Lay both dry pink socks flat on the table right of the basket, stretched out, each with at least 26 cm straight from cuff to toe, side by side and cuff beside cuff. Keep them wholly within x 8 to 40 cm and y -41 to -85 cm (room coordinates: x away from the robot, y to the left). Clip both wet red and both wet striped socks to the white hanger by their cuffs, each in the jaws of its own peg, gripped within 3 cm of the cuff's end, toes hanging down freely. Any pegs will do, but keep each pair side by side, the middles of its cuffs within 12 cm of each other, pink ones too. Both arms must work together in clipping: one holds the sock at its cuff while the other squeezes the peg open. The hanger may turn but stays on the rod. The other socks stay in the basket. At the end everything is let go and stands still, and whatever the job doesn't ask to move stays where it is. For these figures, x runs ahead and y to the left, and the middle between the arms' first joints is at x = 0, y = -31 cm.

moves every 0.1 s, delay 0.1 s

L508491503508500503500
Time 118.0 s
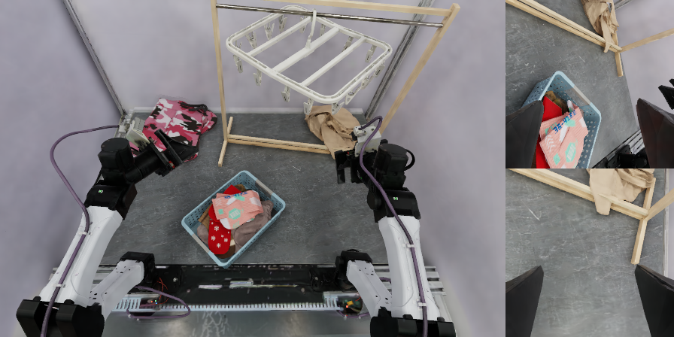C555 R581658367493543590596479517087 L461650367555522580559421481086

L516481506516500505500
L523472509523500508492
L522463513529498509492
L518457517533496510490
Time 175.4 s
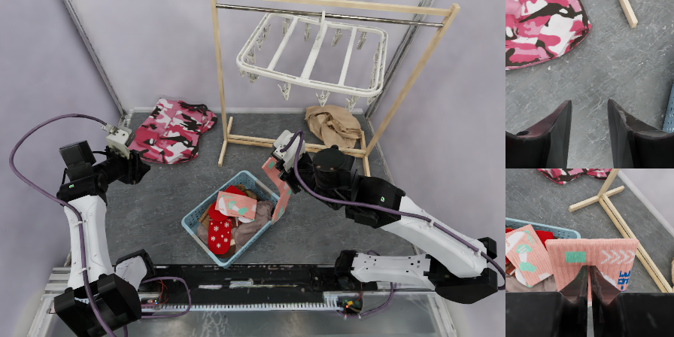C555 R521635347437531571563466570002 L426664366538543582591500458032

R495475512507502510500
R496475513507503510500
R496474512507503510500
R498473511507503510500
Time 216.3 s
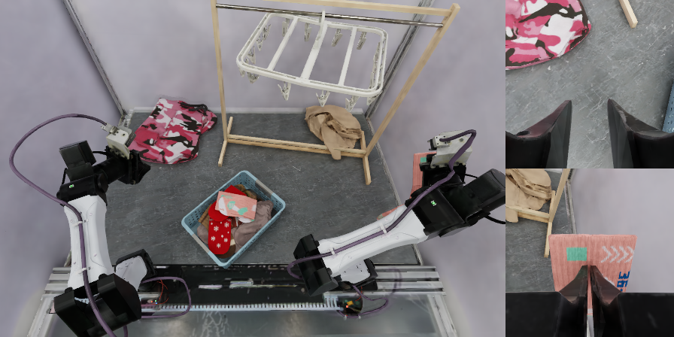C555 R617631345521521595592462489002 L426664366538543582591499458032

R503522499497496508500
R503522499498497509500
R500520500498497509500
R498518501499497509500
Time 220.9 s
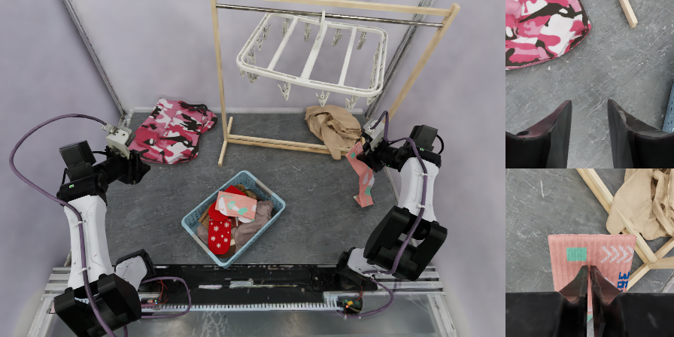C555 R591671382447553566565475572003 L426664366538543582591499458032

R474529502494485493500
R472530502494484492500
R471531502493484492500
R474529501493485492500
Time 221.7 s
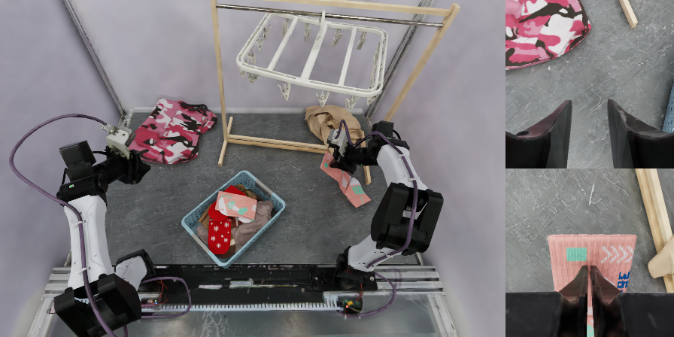C555 R573687385436565541536479591003 L426664366538543582591499458032

R477531486493485486500
R481527486494487487500
R478531483492486486500
R478534481492486485500
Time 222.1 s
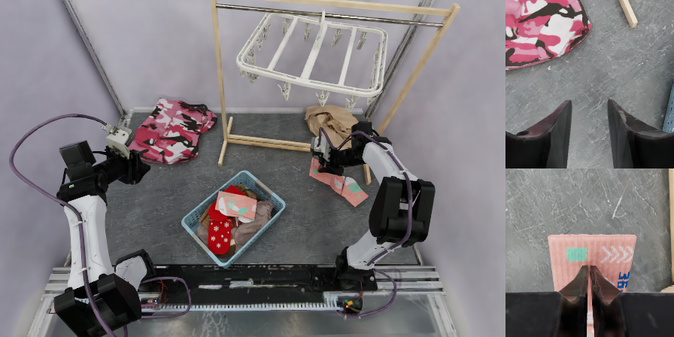C555 R565694383437573527518480596003 L426664366538543582591499458032

R482531482492488487500
R480534479492486485500
R482536477492485484500
R487530479493488486500
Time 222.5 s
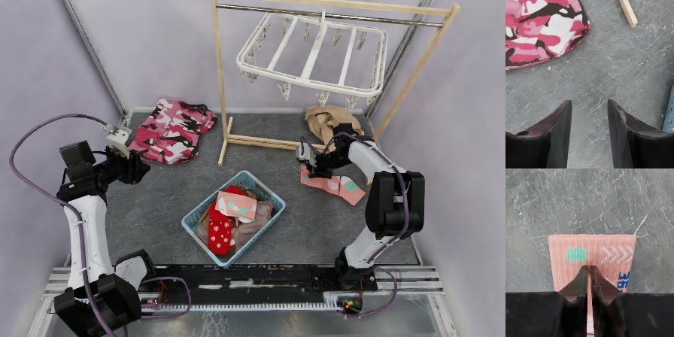C555 R557701380442580514502483599003 L426664366538543582591499458032

R491531473492487483500
R498529470493487481500
R501524473494490483500
R503525469493489482500
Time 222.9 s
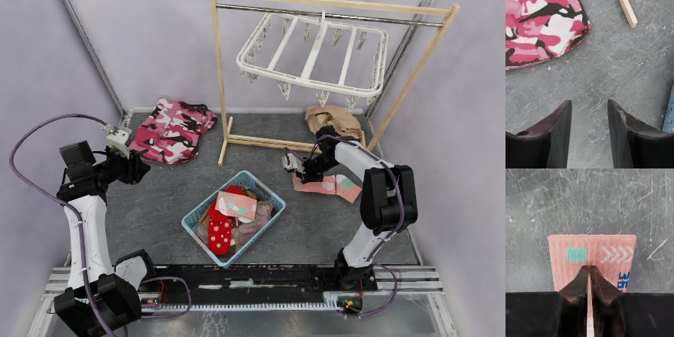C555 R551706377451587505486486598003 L426664366538543582591499458032

R507524467493491481500
R509524466493490481500
R509521470493493484500
R511519472494494486500
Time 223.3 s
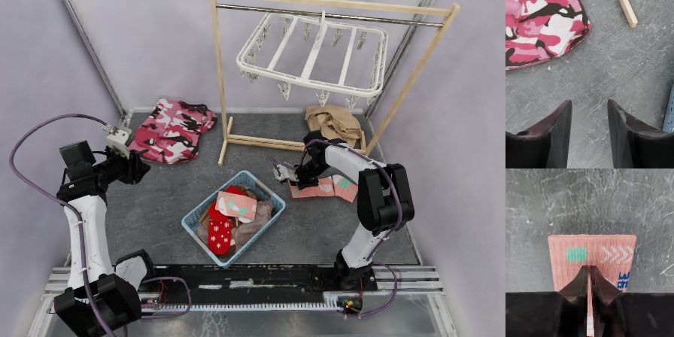C555 R550710373460592500477490597003 L426664366538543582591499458032

R511517475494495487500
R510517474494494487500
R509516475494494487500
R509516475494494487500
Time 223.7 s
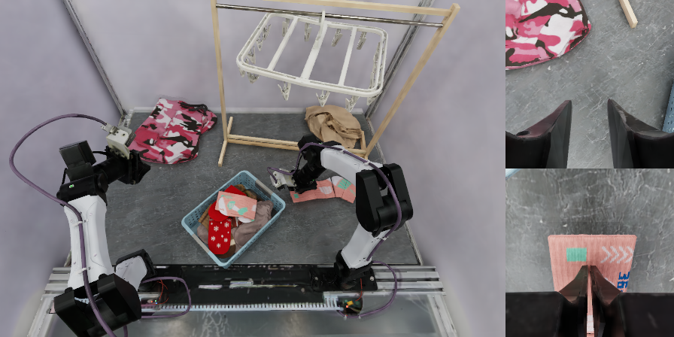C555 R550712370467594498471492595002 L426664366538543582591499458032

R510517474494495487500
R511516475494495488500
R512514477494497489500
R512511481494498491500
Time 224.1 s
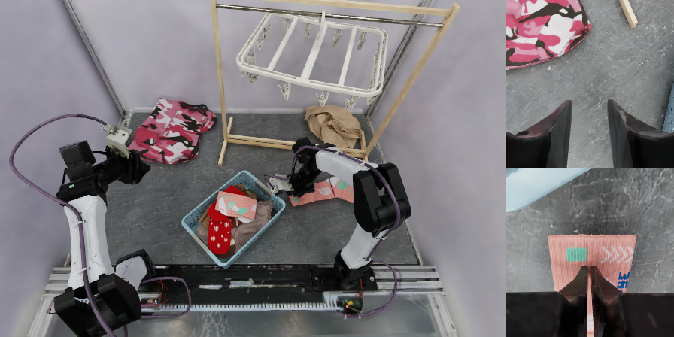C555 R549713367473596495467495594002 L426664366538543582591499458032

R512510482494499492500
R511510482494499493500
R511509483495499493500
R509508484495499494500
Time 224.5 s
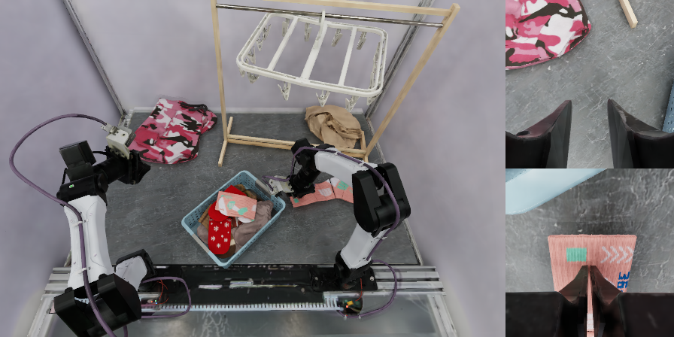C555 R550714365475597494466498594002 L426664366538543582591499458032

R507506488496499496500
R504502494
R502501498
hold
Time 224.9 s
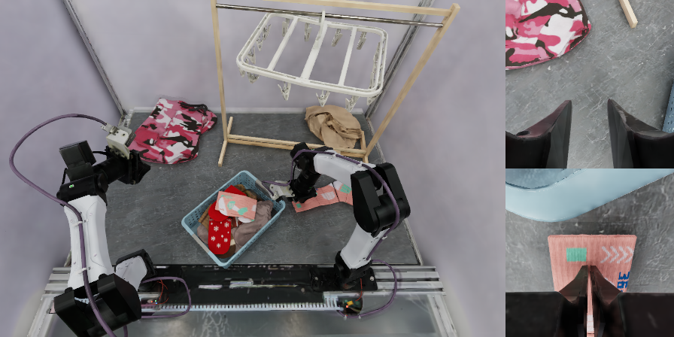C555 R552716362479597490465502594002 L426664366538543582591499458032

hold
hold
R501489501498500508500
R503477501496500516500
R503466501494501523500
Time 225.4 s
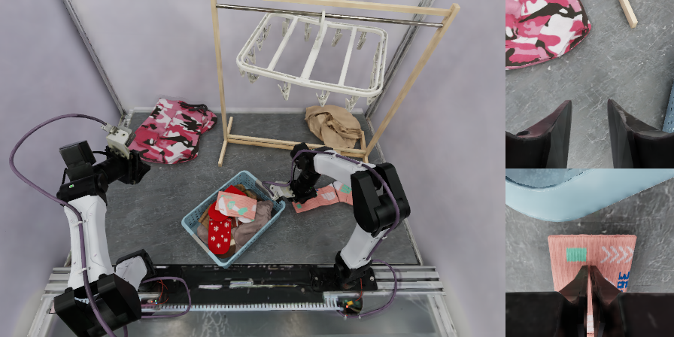C555 R553716361477596487464504593002 L426664366538543582591499458032

R502454504495502529500
R497443506500504531500
R495438503504506532500
R495437500508511529500
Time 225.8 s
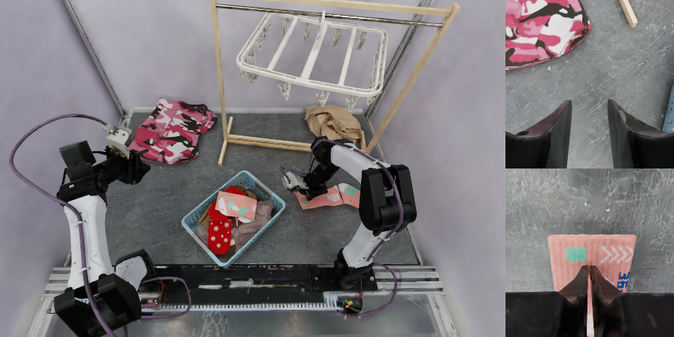C555 R557706362455588485471501596002 L426664366538543582591499458032

R496437500510514526500
R496438501512517524500
R497440501511519523500
R498442501510522521500
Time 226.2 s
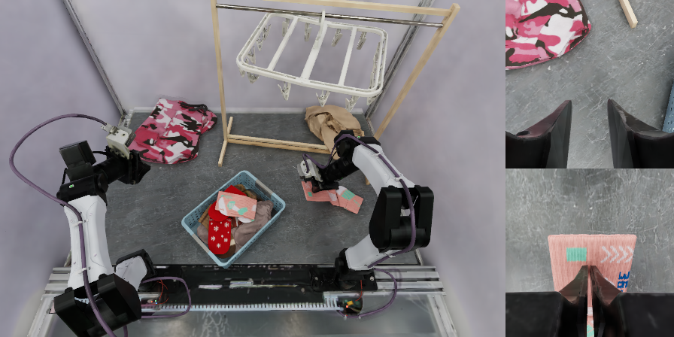C555 R559691362439579503486485598002 L426664366538543582591499458032

R498443499509523521500
R496443498508524519500
R495442499508525518500
R494440500508526516500
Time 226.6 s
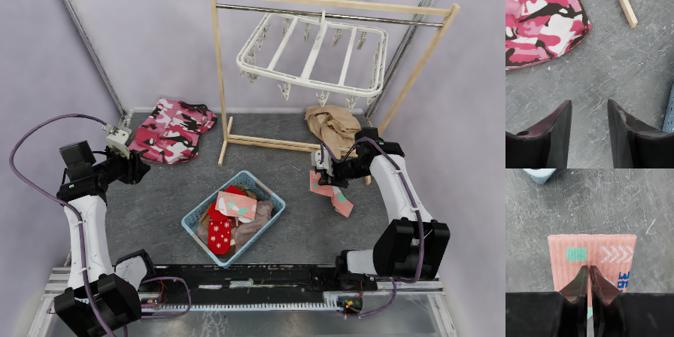C555 R560676360433570524510476597002 L426664366538543582591499458032

R495438502508528515500
R496435505509529514500
R498431507510529513500
R498427509512529511500
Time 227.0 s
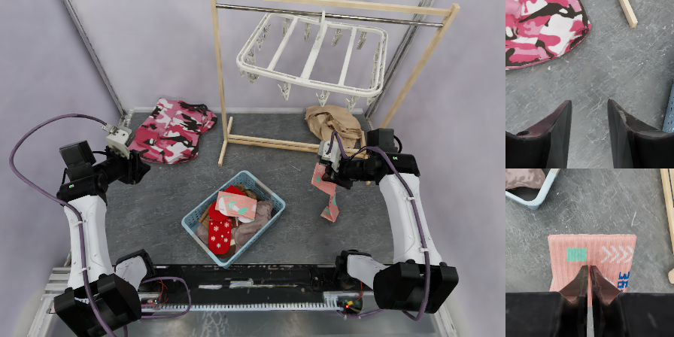C555 R559663357436563543536475590002 L426664366538543582591499458032

R498426508513530510500
R493428499513529510500
R489430490513529509500
R485439482512525508500
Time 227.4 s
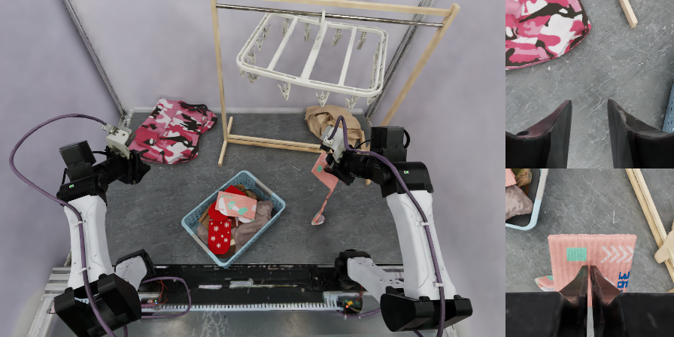C555 R556649354444558559555472579002 L426664366538543582591499458032

R484447479511522508500
R492460487509520508500
R494465486507520508500
R493468485506520508500
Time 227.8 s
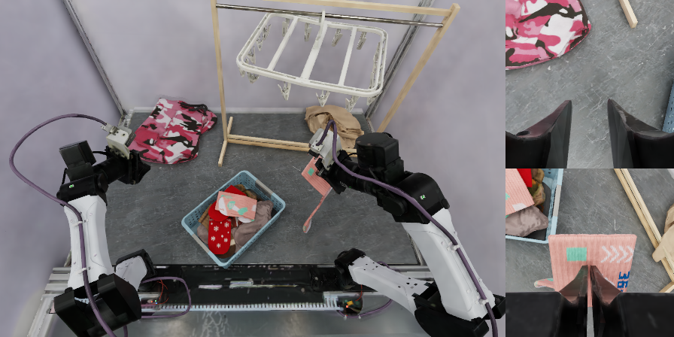C555 R548640345449555566560468573002 L426664366538543582591499458032

R492467486507517508500
R484466493508516511500
R481469503509518512500
R472471516510514514500
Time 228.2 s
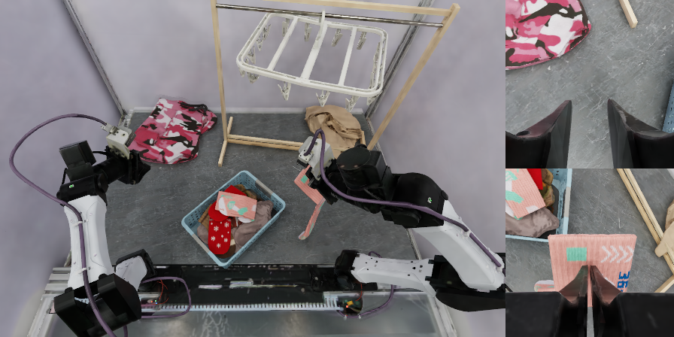C555 R541637337452554569561464570002 L426664366538543582591499458032

R466473525511509517500
R465472536511507520500
R460472539512503521500
R454471538513498521500
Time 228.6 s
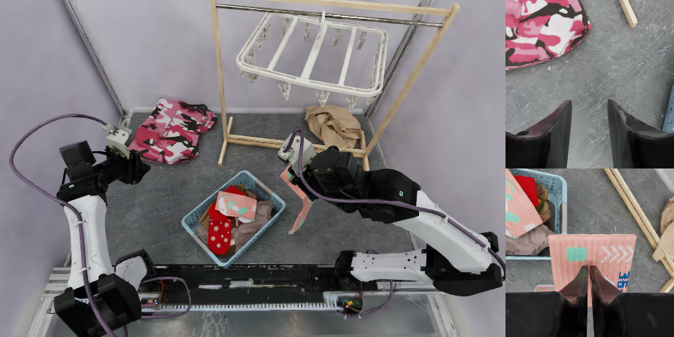C555 R533638344455550574566463565002 L426664366538543582591499458032

R449470536513494521500
R459470526512494519500
R461468524512494518500
R466465521512494518500
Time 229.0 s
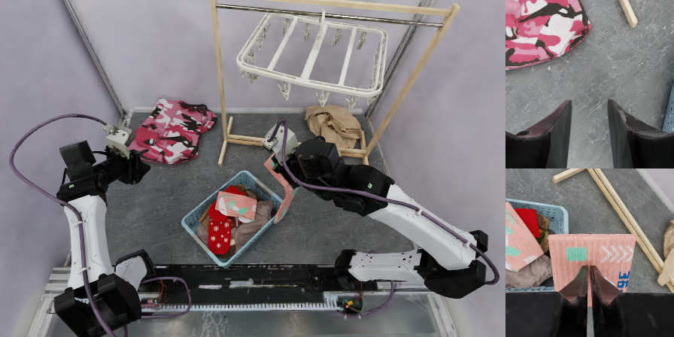C555 R523639352448544574565464567002 L426664366538543582591499458032

R468466523512495518500
R475470520510497516500
R477471517510497515500
R479469515509498515500
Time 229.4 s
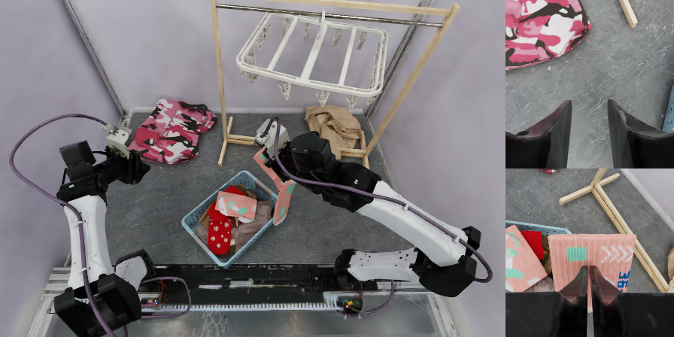C555 R516639356443538573564465568002 L426664366538543582591499458032

R481469515509498514500
R483471515509499513500
R485472514509499513500
R486471513508499513500
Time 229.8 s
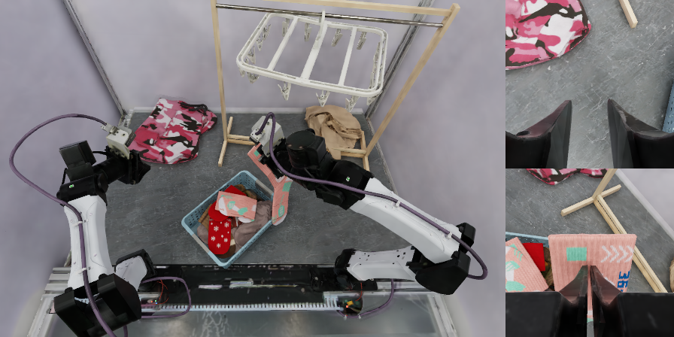C555 R513638359441535573564465569002 L426664366538543582591499458032

R486472513508499513500
R486471513508499513500
R489471511508500512500
R492471509508500512500
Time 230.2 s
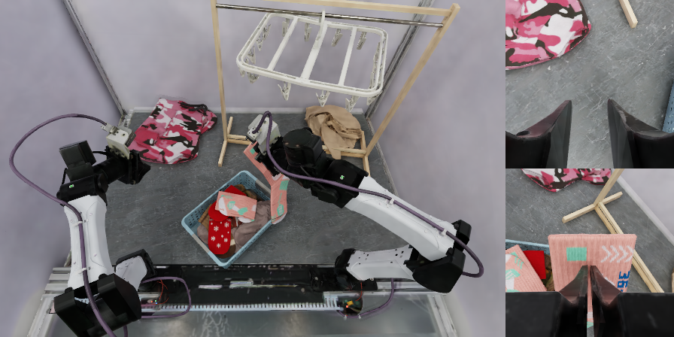C555 R510638361439533572563465569002 L426664366538543582591499458032

R494472508507501511500
R495473508507501511500
R496473507506501511500
R496473507506501511500
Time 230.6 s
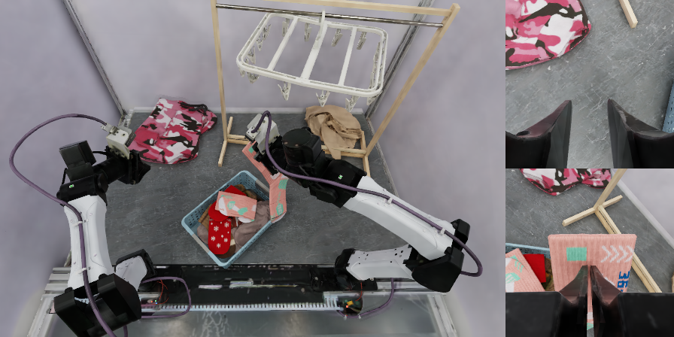C555 R510637361439531573564465569002 L426664366538543582591499458032

R496475506506501510500
R496477505505500509500
R497481503504500507500
R498485502503500505500
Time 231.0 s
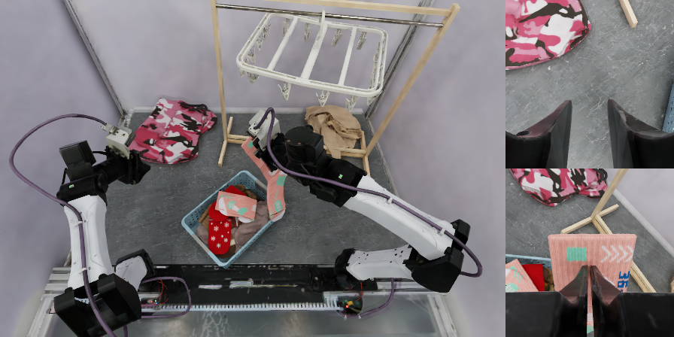C555 R509634363438525574566466567002 L426664366538543582591499458032

R499489500502500504500
R500493499
R501495499
R501497499
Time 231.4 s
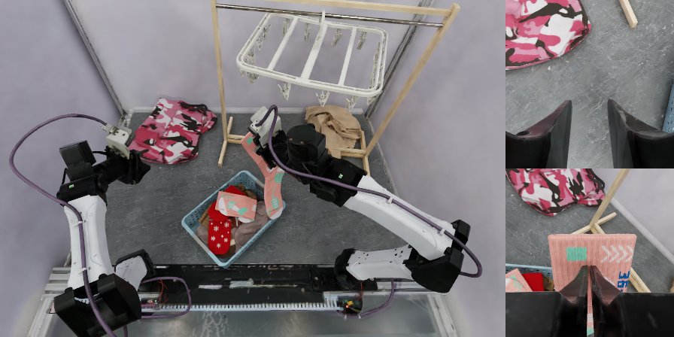C555 R508632363437522575567467566002 L426664366538543582591499458032

R501498499
R501499499
R501498499
R501499499
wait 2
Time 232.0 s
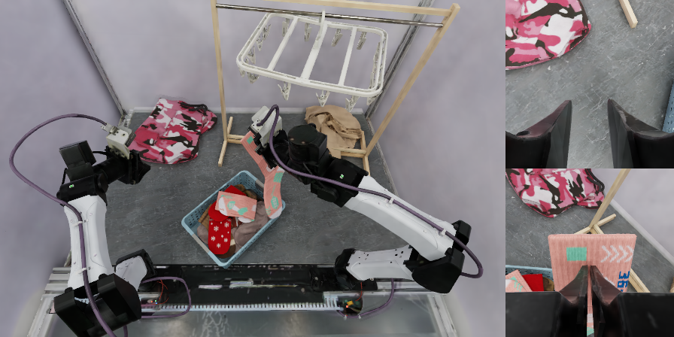C555 R508631363437522575567467566002 L426664366538543582591499458032

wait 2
R510500496499501499500
R520500493499503498500
R529501490498504498500
R535503488498505497500
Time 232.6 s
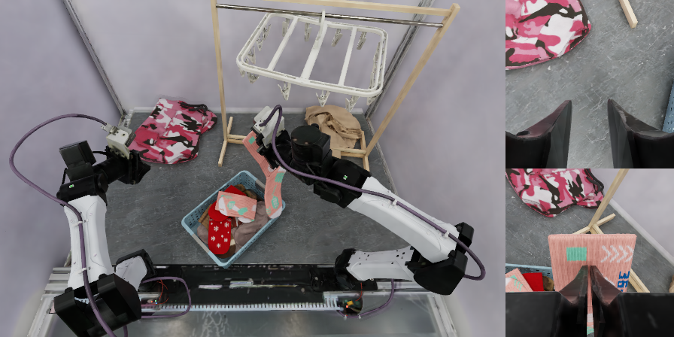C555 R511629361437520575568467566002 L426664366538543582591499458032

R536509490497506496500
R535516491495507494500
R536523494494508493500
R537527495493509491500
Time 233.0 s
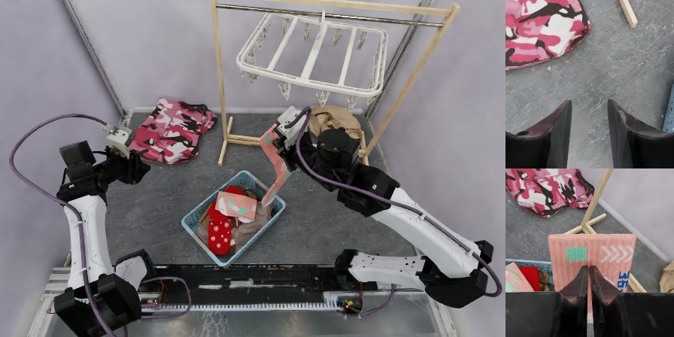C555 R522624356439517577571468563002 L426664366538543582591499458032

R542528498492512491500
R545528500492514491500
R548527505491517491500
R551527509491518491500
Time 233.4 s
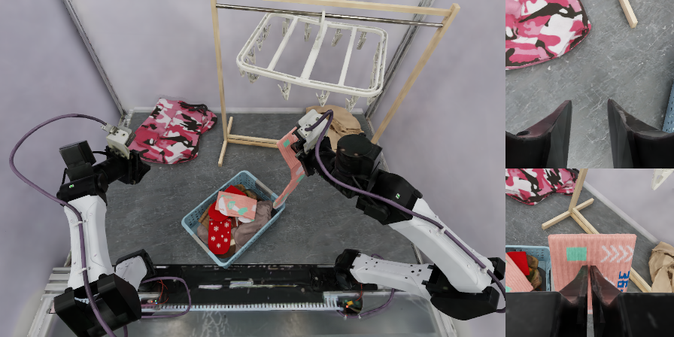C555 R534625354447520582576469557002 L426664366538543582591499458032

R538525509491515492500
R539521507492515493500
R538518505492515494500
R534515504493513495500
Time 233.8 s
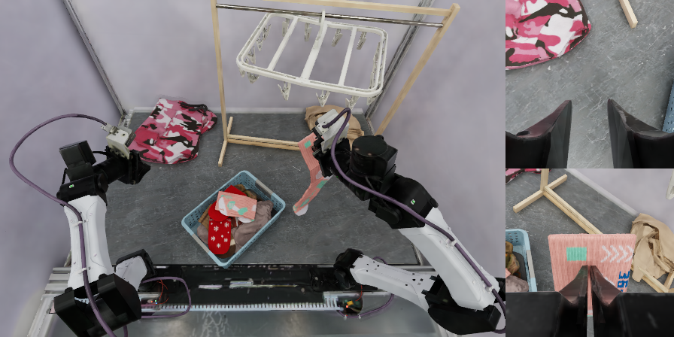C555 R547628356461527588583468546002 L426664366538543582591499458032

R539511503494515496500
R541510500494514496500
R537509499494513497500
R540509497494513497500
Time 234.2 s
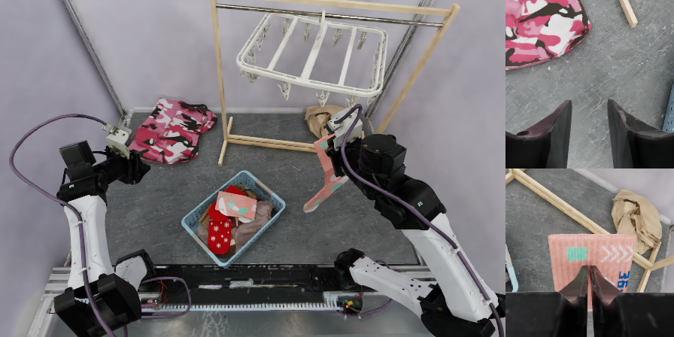C555 R558629357474530592588468535002 L426664366538543582591499458032

R539510495493512497500
R534512495492511497500
R538513494492512497500
R537512493492511497500
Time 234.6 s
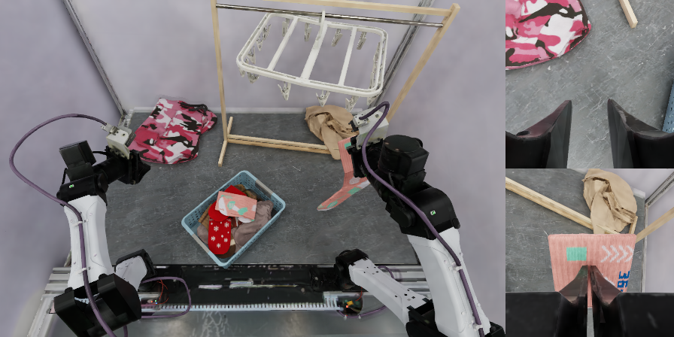C555 R573629355491532594593469519002 L426664366538543582591499458032

R534511493493509497500
R536510493493509497500
R534510493493507497500
R529510494493506498500
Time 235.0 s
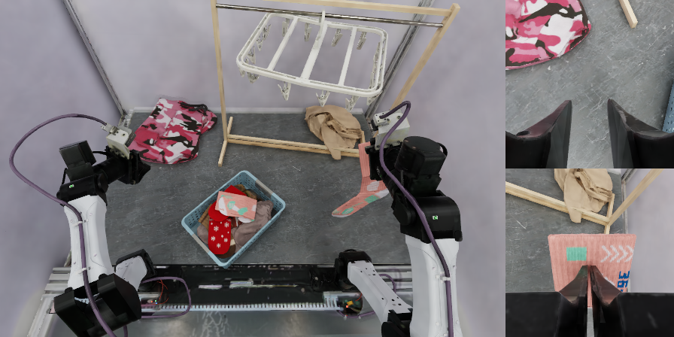C555 R587630352508535593595469503002 L426664366538543582591499458032

R529511493493505498500
R527512492493502499500
R520512495493500500500
R519513495494499500500
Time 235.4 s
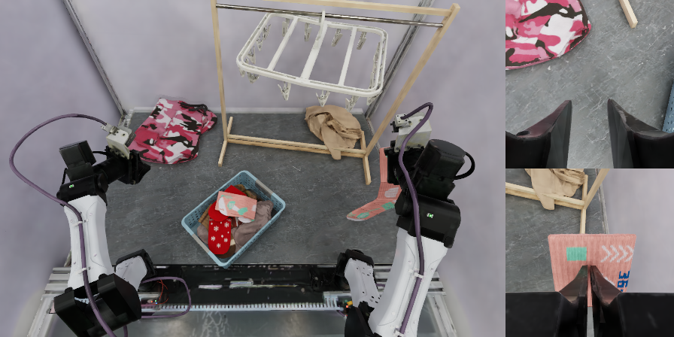C555 R598630348521537590594468491002 L426664366538543582591499458032

R514514497494495501500
R520516494494497501500
R524518492494497502500
R510516498495493503500
